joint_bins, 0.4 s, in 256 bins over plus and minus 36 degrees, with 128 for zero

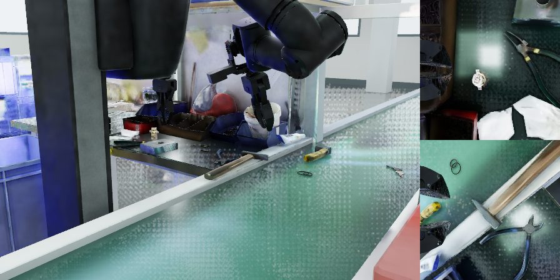R joints -15 -51 46 -133 66 6 97, 329 -201 118, 26 -15 -95, 60 80 4, 35. L joints -70 55 -88 -81 -45 -54 -52, 416 302 63, 0 0 -100, 0 100 0, 9. Camera -711 -795 364, 77 60 -24, 61 -79 0

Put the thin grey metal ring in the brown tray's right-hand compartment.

137 114 100 172 99 59 94 97 128 128 128 128 128 128 128 0
